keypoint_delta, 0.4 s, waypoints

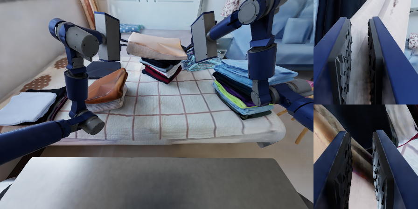R 165 222 559, -19 61 77, 24 79 -57, 11. L -152 199 578, 29 38 88, 13 -92 36, 9. Base. Camera 539, 1 76 65, 100 -2 0

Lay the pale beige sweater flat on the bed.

R500500500501503497499496503 L500500500 B499480500
